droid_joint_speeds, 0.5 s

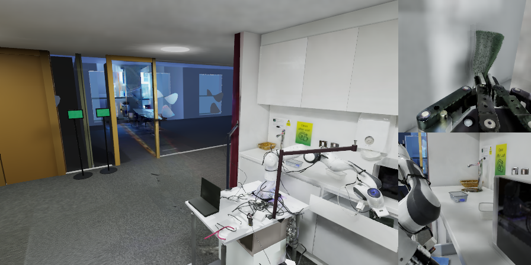R joints -59 63 -17 -67 68 120 -21, 391 -697 -87, 65 5 -76, 76 6 65, 6. Camera -1462 -1264 862, 47 85 -22, 87 -49 0

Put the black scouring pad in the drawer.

[0.01, 0.02, -0.02, 0.00, -0.01, 0.01, 0.00, 0.42]
